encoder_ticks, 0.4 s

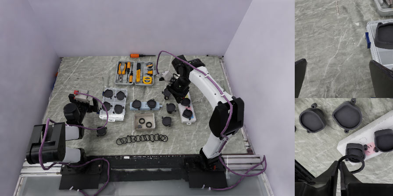R joints 21 99 91 -75 -12 -34, 287 -178 157, 3 24 -97, 83 -55 -11, 4. L joints 6 79 9 59 14 7, 344 301 89, 97 -14 -18, -16 -98 -8, 88. Camera -185 -1 953, 52 -2 -85, -2 -100 1
2289,3180,3085,1190,1911,1662,4,2113,2951,2155,2718,2202,2129,88

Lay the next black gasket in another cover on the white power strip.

2203,3347,3323,1102,1898,1750,0,2113,2951,2155,2718,2202,2129,88
